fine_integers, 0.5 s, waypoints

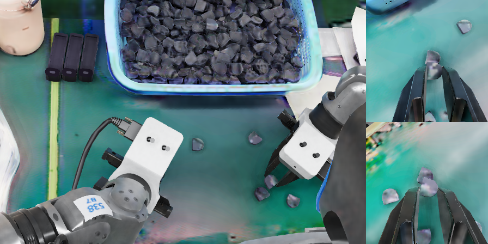R 171 -70 35, -43 40 -81, 68 73 0, 17. L 191 106 32, 56 -35 -75, -52 -85 1, 15. Camera -4 201 718, 34 -19 -92, -6 -98 18
17055,-7011,3455,-9331,-23568,-3030,1715,19132,10591,3229,26656,-7422,10011,1527

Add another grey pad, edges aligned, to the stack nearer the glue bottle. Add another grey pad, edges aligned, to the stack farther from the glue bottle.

16365,-6588,3195,-9796,-23423,-3080,1120,20164,10060,2977,26366,-7952,9897,1158
